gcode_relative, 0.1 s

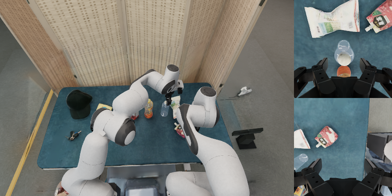R 327 -307 302, -1 1 -100, -100 0 1, 85. L 572 -195 204, 0 1 -100, -100 -4 0, 65. Camera -115 -26 1236, 57 -2 -82, -3 -100 0

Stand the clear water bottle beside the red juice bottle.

T2 G91 G1 X0.4 Y0.5 Z0.2 A0.0 B0.0 C0.0 S65.5
